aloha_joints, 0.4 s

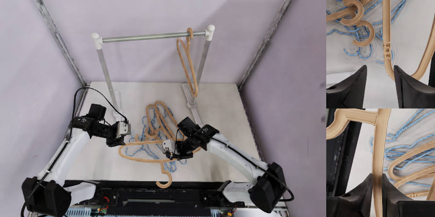R joints 42 78 63 -59 -32 -60, 159 -81 156, -17 55 -82, 96 29 0, 12. L joints -10 72 64 -63 42 71, 232 179 191, 12 -71 -70, -99 -9 -9, 41. Camera -116 -4 958, 57 0 -82, 1 -100 1
[-0.172, 1.263, 1.109, -1.102, 0.732, 1.234, 0.47, 0.726, 1.364, 1.104, -1.025, -0.561, -1.052, 0.14]

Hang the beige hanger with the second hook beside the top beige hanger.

[-0.161, 1.287, 1.103, -1.152, 0.745, 1.228, 0.48, 0.726, 1.364, 1.104, -1.026, -0.567, -1.059, 0.00]
